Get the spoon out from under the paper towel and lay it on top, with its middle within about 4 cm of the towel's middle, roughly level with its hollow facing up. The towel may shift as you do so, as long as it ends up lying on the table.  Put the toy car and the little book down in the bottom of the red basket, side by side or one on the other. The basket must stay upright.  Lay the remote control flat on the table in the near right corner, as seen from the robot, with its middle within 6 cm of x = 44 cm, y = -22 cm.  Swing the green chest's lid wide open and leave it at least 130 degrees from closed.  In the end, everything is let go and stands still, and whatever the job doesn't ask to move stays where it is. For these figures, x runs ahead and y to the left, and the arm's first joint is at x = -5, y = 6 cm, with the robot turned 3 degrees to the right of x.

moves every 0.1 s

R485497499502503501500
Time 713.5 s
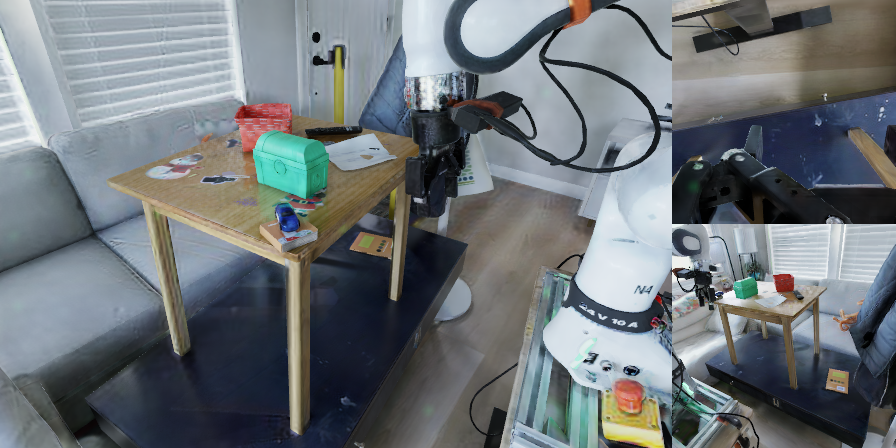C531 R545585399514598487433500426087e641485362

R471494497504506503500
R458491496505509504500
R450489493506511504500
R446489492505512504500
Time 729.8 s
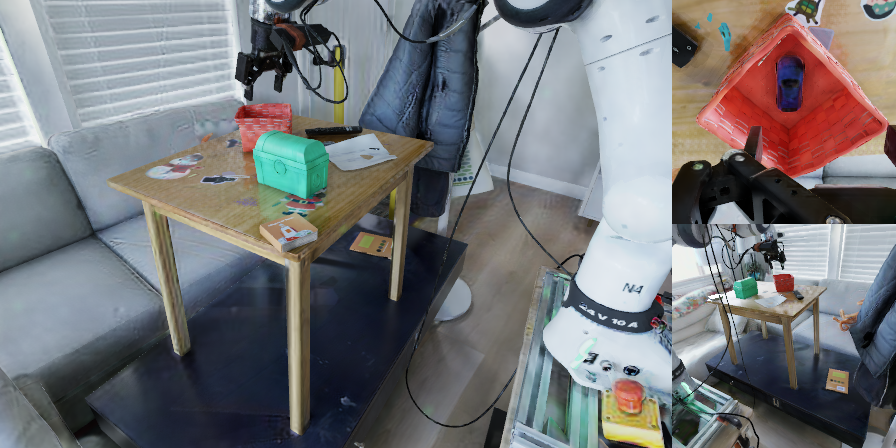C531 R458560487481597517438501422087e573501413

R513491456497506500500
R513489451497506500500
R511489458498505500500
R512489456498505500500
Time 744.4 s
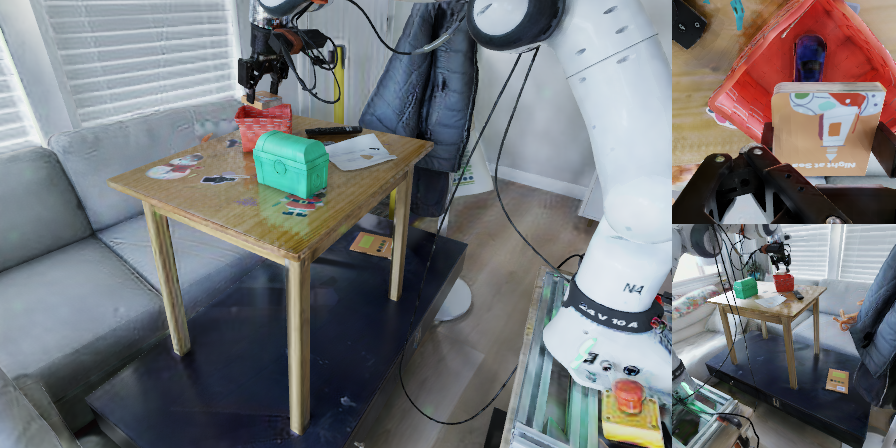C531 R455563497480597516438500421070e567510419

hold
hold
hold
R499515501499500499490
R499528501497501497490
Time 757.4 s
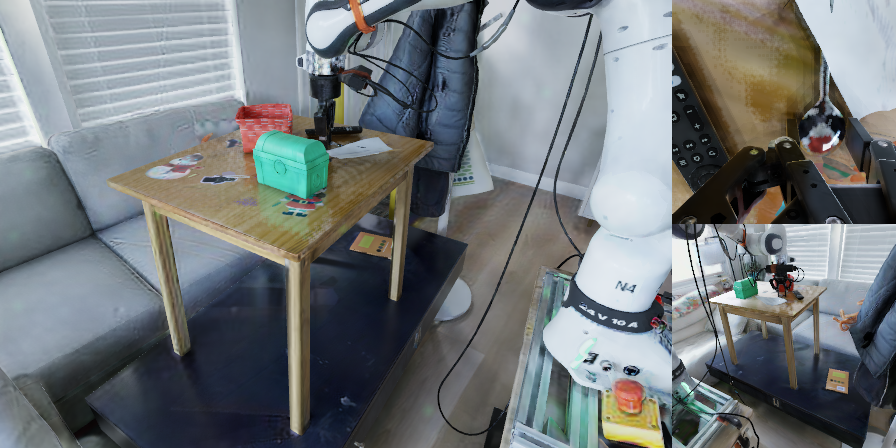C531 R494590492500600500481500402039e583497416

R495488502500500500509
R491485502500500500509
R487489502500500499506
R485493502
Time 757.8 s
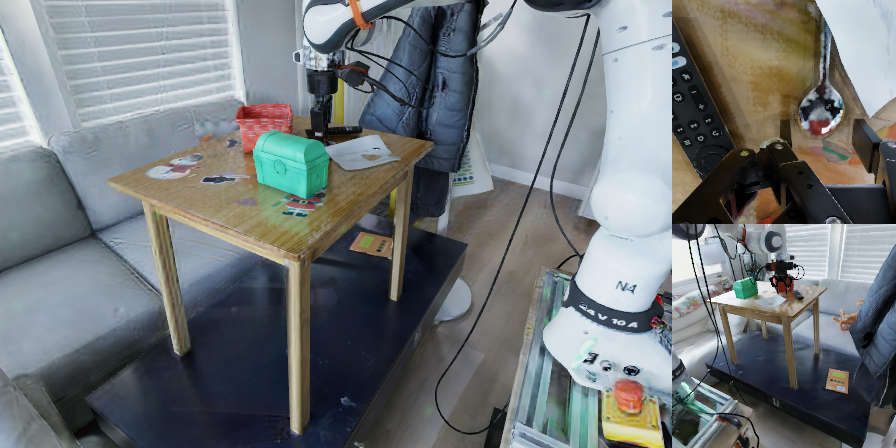C531 R491587493498600501482500402048e583497417

R486498503
R489500504
R494502504
R498503504500502498500
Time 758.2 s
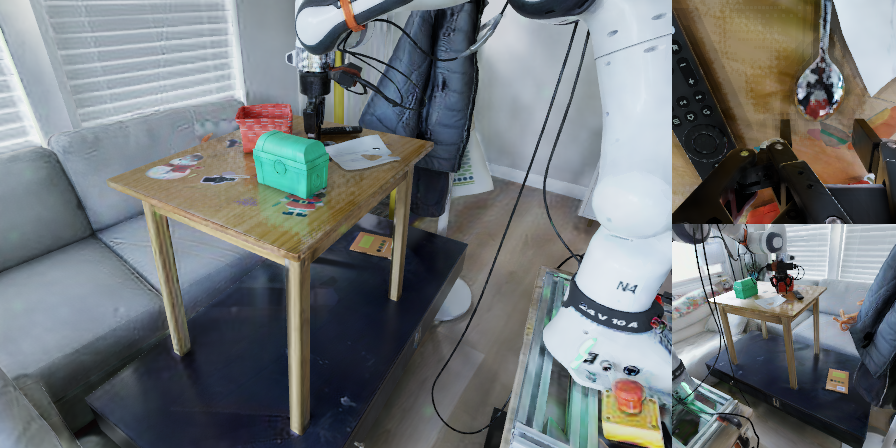C531 R487588493498600500483499401048e580500418

R501504503500502497500
R502504503500502498500
R502504503501502498500
R501501503501502498500
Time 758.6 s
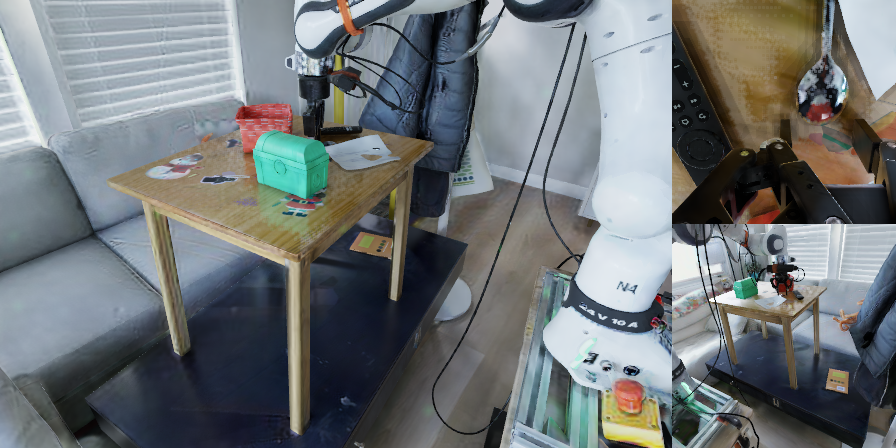C531 R487590493498600499483499401048e579500419

R501500503501502498500
R501500503501502498500
R501500503501502498500
R501500503501502498500
R501500503501502498500
R502500503501502498500
R502500502
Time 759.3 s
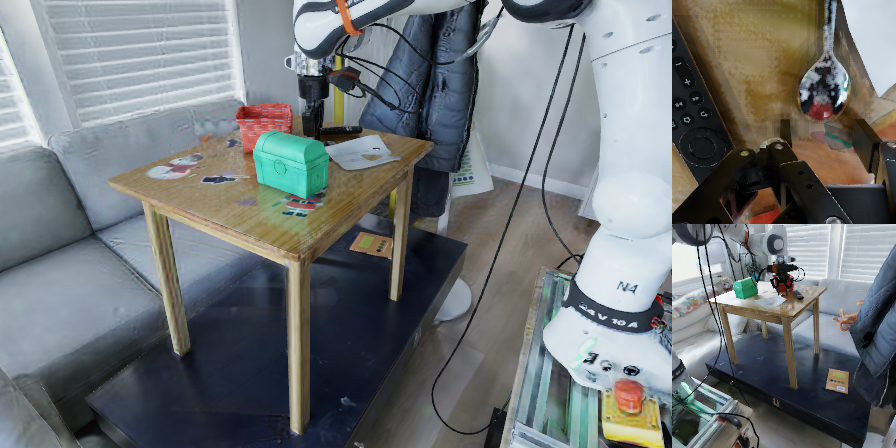C531 R486590494499600500482499402048e579501419

R503500501
R503500501
R502500500
R502500500
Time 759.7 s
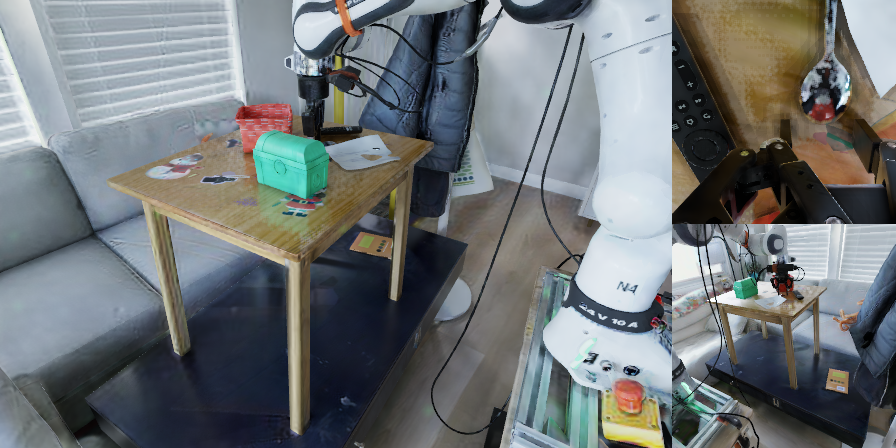C531 R487590494500600500481500402048e579501419

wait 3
R505499499
R510499498500498500500
R513499497
R516499496
R518499496500497500500
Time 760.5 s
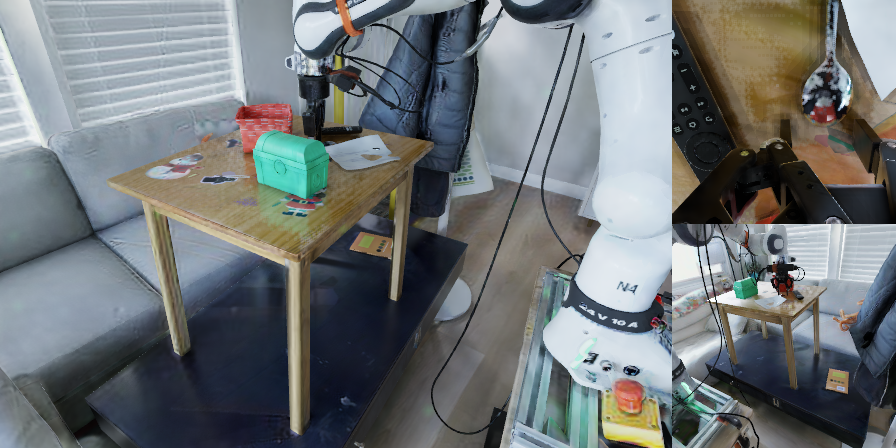C531 R488590494500600500481500402048e579501419

R520498495500496500500
R520498494500495500500
R520498494500495500500
R517498494500496501500
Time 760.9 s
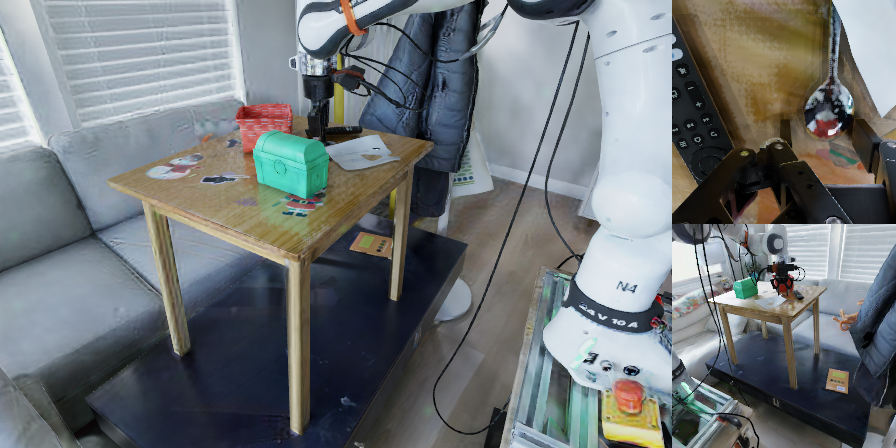C531 R491590494501600500482500402048e580500419

R514498494500496501500
R511498495500496501500
R508498495500497502500
R507498495500497502500
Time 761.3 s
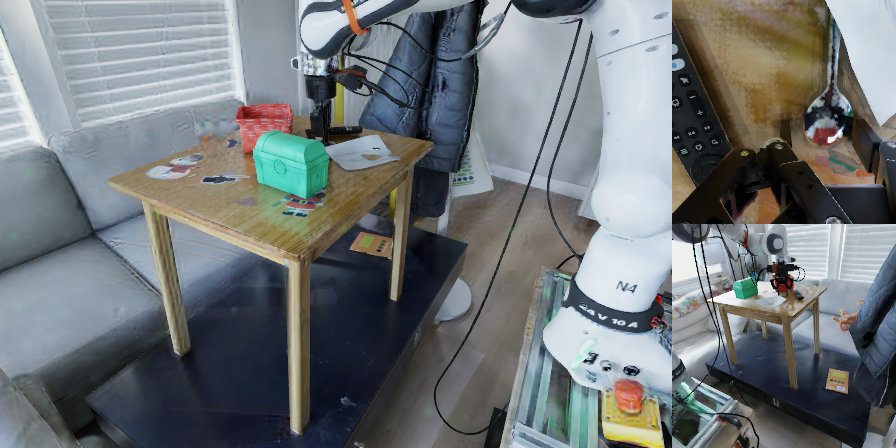C531 R492590494502600500483500401048e581499418

R507498496500497502500
R506498496500497502500
R503498496
R500498496
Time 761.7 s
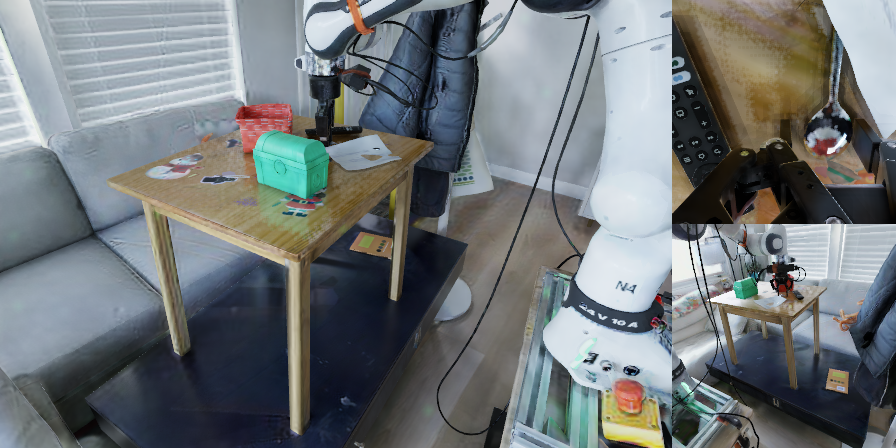C531 R494590493501600500486501401048e583497417

R497499496
R497499498
R497500499
R498500501
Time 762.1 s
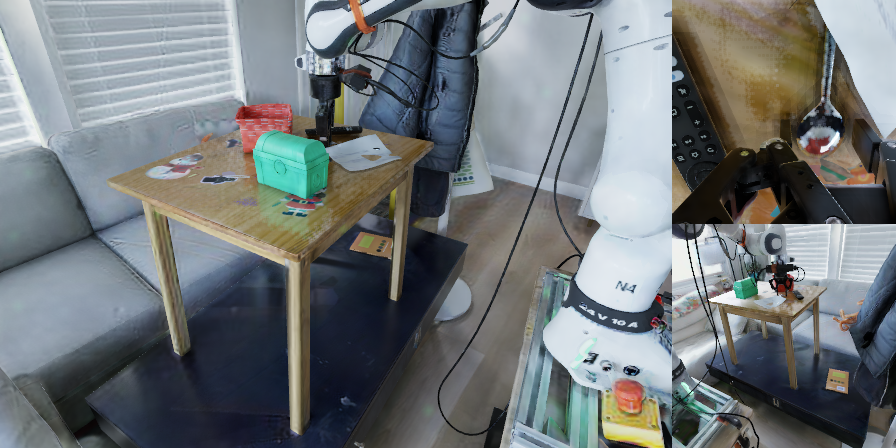C531 R494590492500600500486500401048e583496416

R498500501
R498501502
R498501501
R498501501
R498501501
R498501501
R498501502
R498501502
R498501502
R498501502
R498500502
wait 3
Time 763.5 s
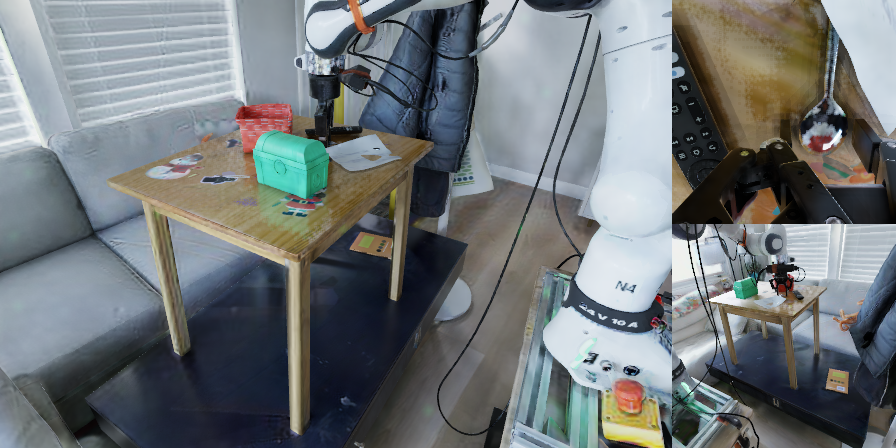C531 R494590493500600500486500401048e583497417

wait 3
R501500499
R502502498
R502505498
R502506498
R502507498
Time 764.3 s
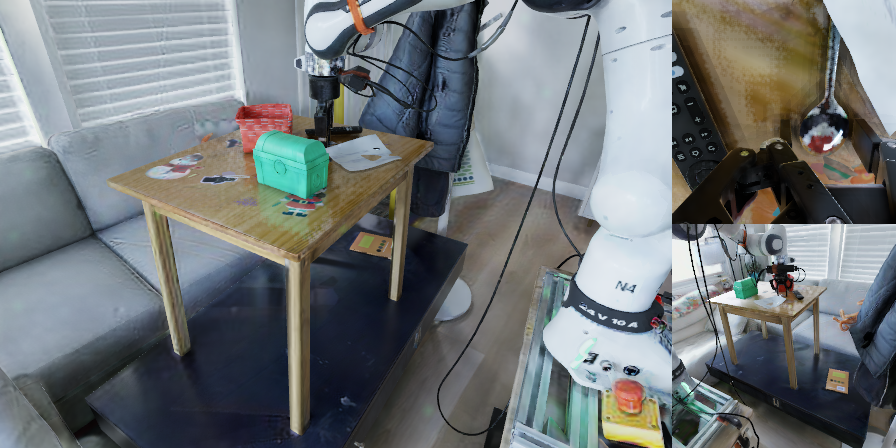C531 R493590493500600500486500401048e583497417

R502506498501500500460
R502506498501500500460
R502506499501500500460
R504507498500501499466
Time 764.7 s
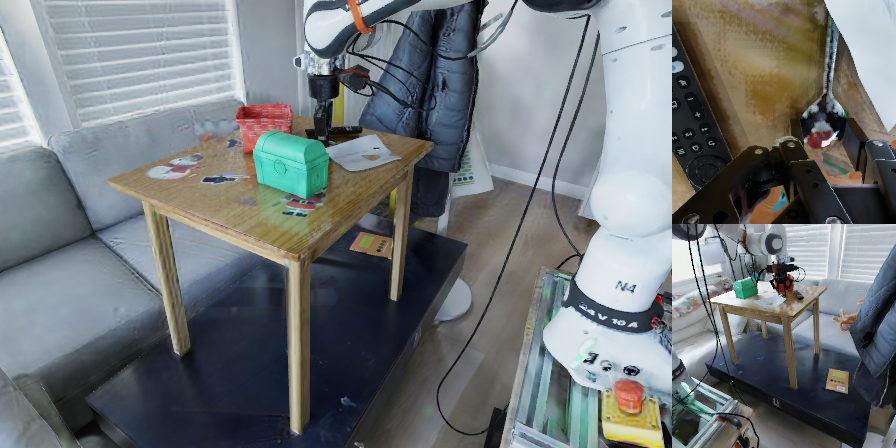C531 R493590493499600500486500401034e583497417

R504507498500501499466
R504507498500501499466
R504507498
R504507498
R504507498
R504507498
R503502500500493502490
R502497503500485504490
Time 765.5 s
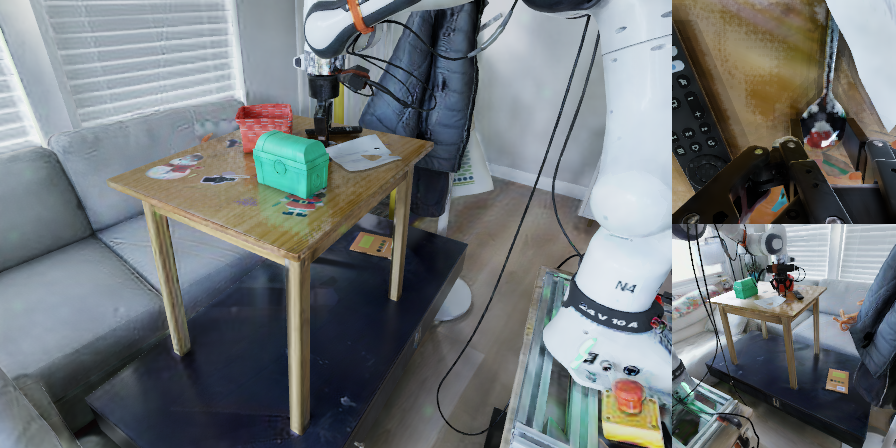C531 R493590493499600500489500401034e583497417

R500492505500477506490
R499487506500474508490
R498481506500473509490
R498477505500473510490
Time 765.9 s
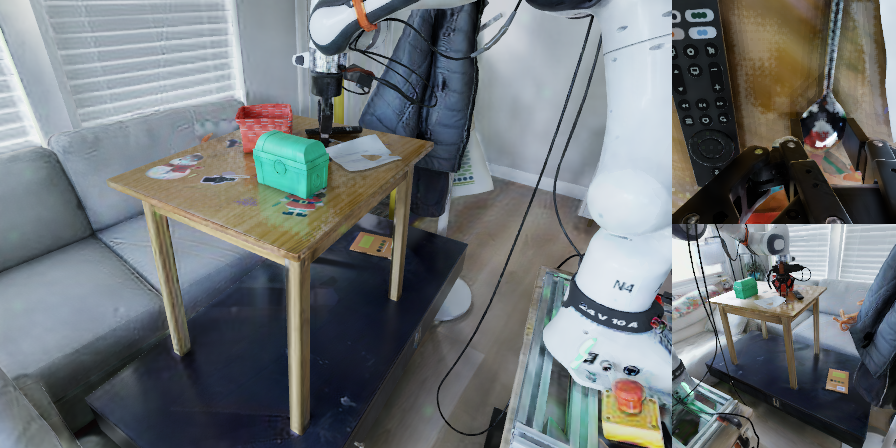C531 R492589495494600498513499401034e585497418

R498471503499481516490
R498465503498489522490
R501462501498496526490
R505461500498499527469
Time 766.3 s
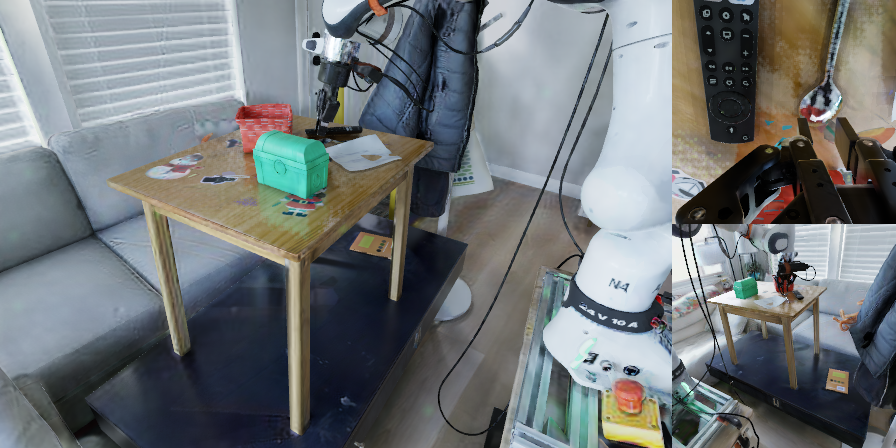C531 R490582497472596492524499403019e590494418

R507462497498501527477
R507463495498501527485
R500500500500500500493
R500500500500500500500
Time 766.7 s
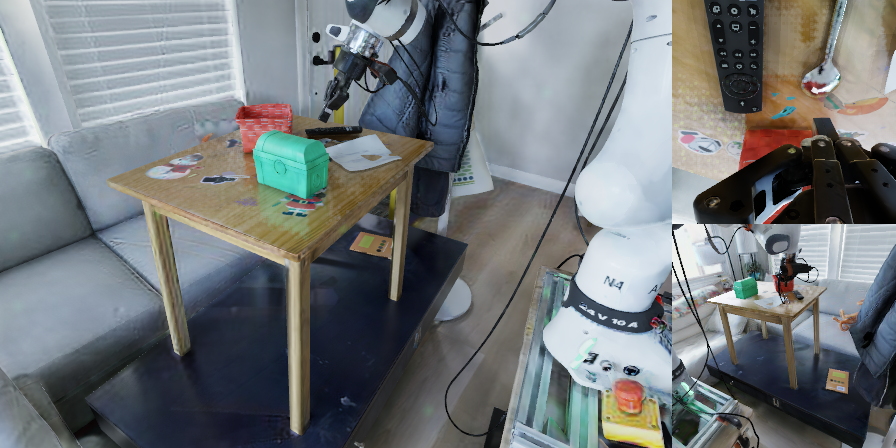C531 R492576498454588489522499402000e596491415

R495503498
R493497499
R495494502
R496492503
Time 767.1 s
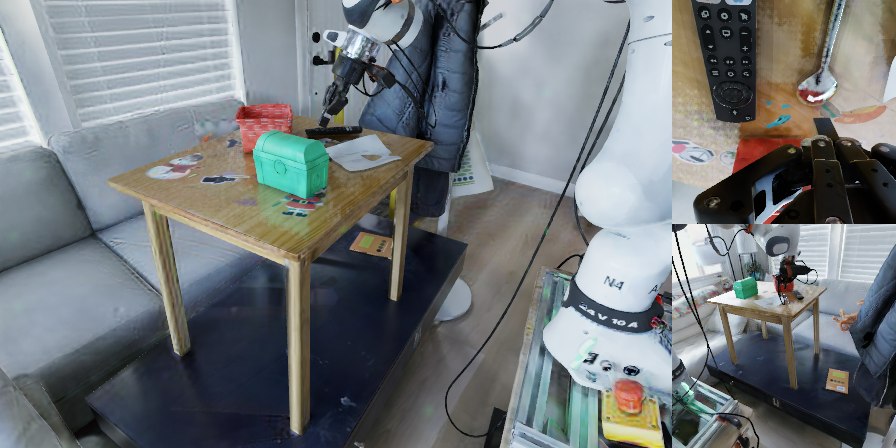C531 R491578497456589488523498403000e595491416

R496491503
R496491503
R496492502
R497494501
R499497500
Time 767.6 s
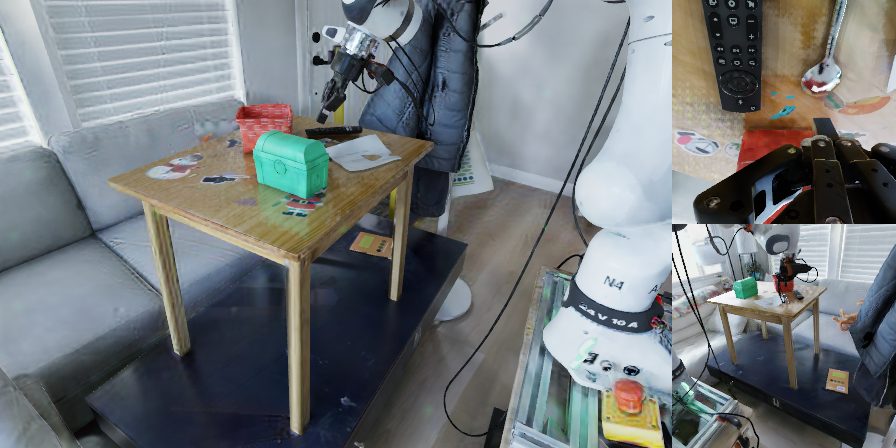C531 R490576498455589489522499402000e595491415

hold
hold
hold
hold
